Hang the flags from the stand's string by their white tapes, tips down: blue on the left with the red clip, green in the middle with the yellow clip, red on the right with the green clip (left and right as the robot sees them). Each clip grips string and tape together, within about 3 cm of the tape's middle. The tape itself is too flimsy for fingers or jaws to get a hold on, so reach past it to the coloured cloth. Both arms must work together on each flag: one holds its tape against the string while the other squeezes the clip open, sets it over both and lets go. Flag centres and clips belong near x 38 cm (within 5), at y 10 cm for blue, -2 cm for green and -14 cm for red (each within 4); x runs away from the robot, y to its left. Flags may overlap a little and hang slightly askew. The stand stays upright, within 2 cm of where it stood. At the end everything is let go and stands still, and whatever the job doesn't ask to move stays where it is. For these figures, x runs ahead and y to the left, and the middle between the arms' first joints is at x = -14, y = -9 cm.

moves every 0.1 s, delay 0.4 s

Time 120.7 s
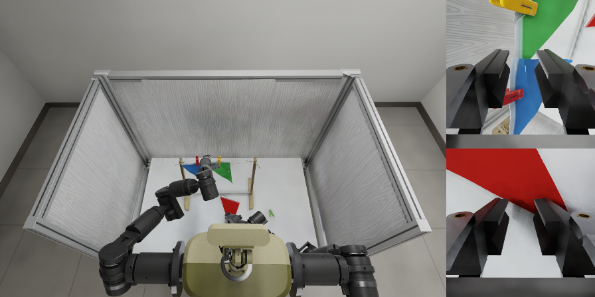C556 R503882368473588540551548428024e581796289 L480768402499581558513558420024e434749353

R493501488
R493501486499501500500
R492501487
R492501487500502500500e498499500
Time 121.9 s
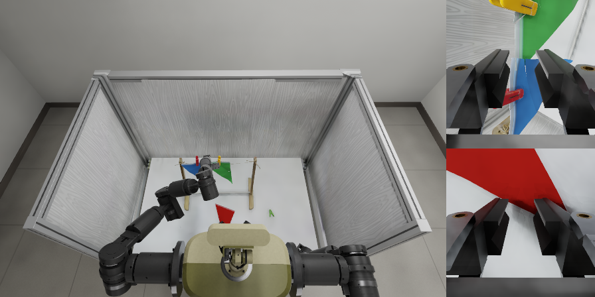C556 R494882355475588541546548425024e576795285 L480768402499581558513558420024e434749353

R493501487
R494501489500501500500
R499495496
R503489499e506502506
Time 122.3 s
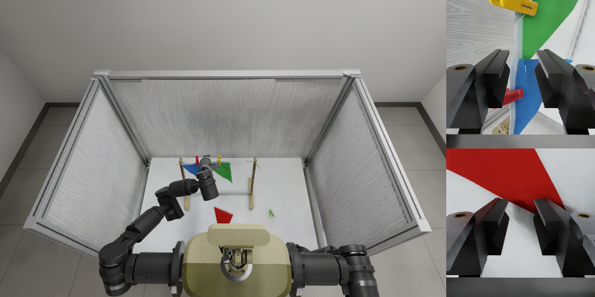C556 R490882349476588542544548424024e574794283 L480768402499581558513558420024e434749353

R512483502e516506508
R519479506
R522480506
R522480506
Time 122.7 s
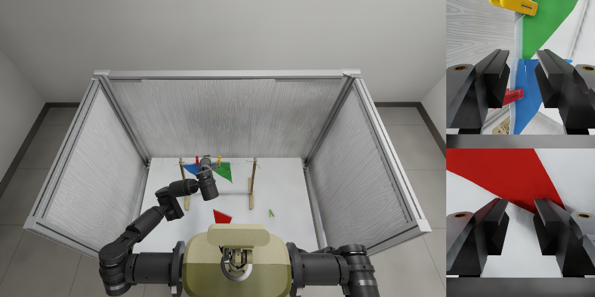C556 R490881345477588541544547423024e575794282 L480768402499581558513558420024e434749353

R513489503
R504498501
hold
R499501500
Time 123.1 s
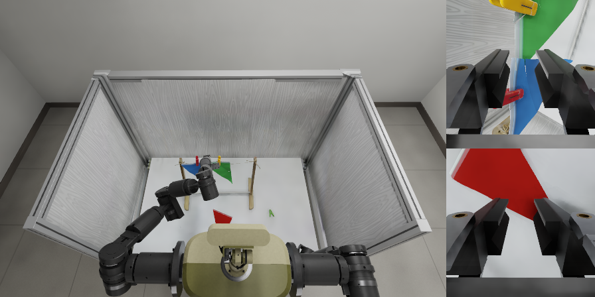C556 R498871348477588541544547423024e581797283 L480768402499581558513558420024e434749353

R500500500
R500500500
hold
hold
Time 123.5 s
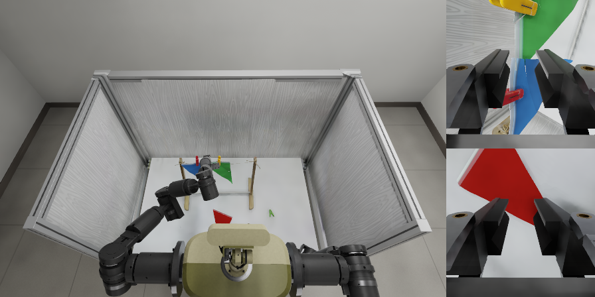C556 R499871348477588541544547423024e583797283 L480768402499581558513558420024e434749353

hold
hold
hold
hold
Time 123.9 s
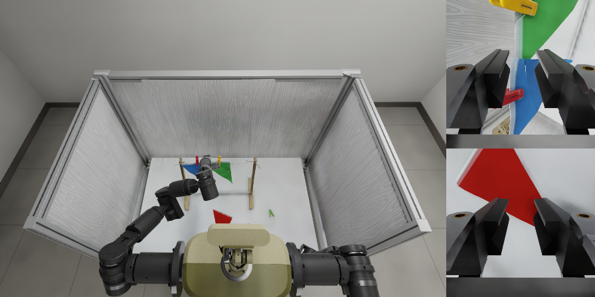C556 R499871348477588541544547423024e583797283 L480768402499581558513558420024e434749353

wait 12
R500499501499502501500e499500499
R501498505497506504500e498500497
R503495511495513507500e496499495
R506493517492519510500e493499493
R511492523490524513500e491498491
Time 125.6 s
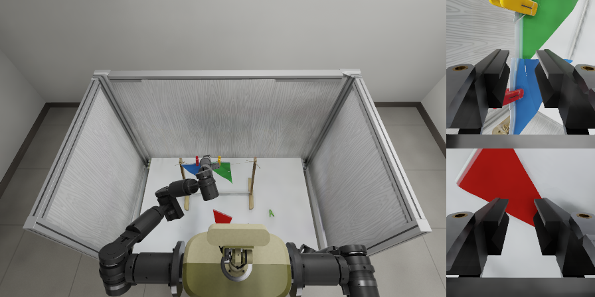C556 R499871348477588541543547423024e583797283 L480768402499581558513558420024e434749353

R518493527489529515500e491498490
R527496531489533515500e490498489
R538498533489536515500e490498489
R548501532489538515500e490498488
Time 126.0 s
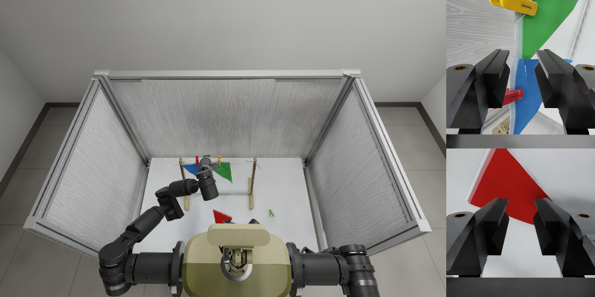C556 R502868356475589538515542411024e581797280 L480768402499581558513558420024e434749353

R558506529490538514500e491498488
R566509524491538512500e492498489
R572511517493537510500e493498490
R575512511494535508500e494498490
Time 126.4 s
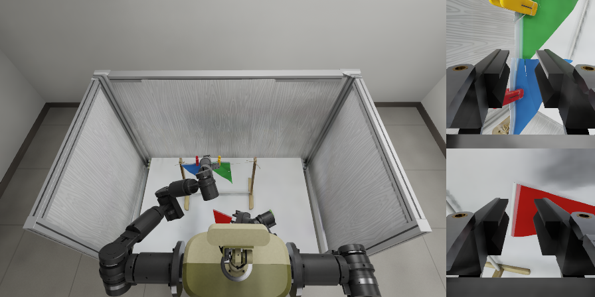C556 R518867369474589538459525412024e577796276 L480768402499581558513558420024e434749353

R574513504495531506500e495499492
R567511498496527505500e496499493
R556509494497523503500e497499494
R542507494498517502500e498499496
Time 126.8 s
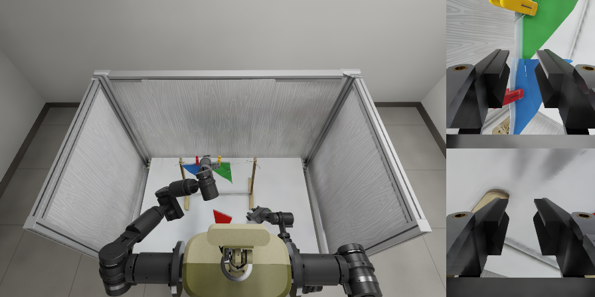C556 R547871377481589541416507446024e574796272 L480768402499581558513558420024e434749353

R525504496499509501500e499500498
R510502498499504500500e499500500
R502500499
hold
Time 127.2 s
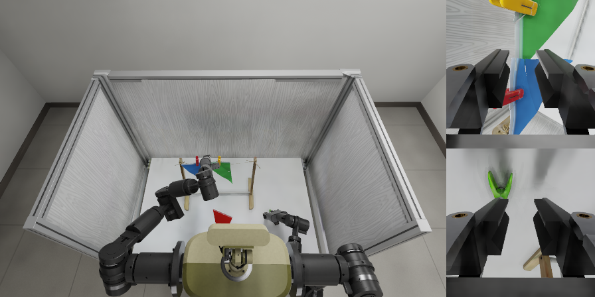C556 R571875376490590542403500476024e572795269 L480768402499581558513558420024e434749353

hold
hold
R501500500500500500518
R501500500500500500518
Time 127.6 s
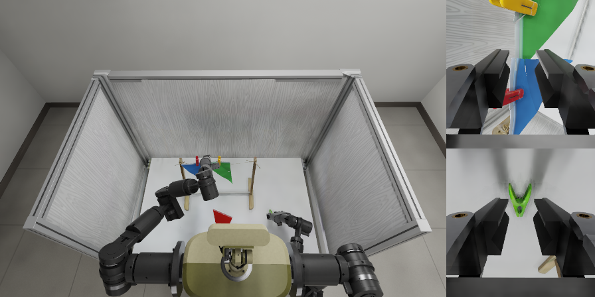C556 R573875375491591542402500479024e572795269 L480768402499581558513558420024e434749353

R500500500500500500513
hold
hold
hold
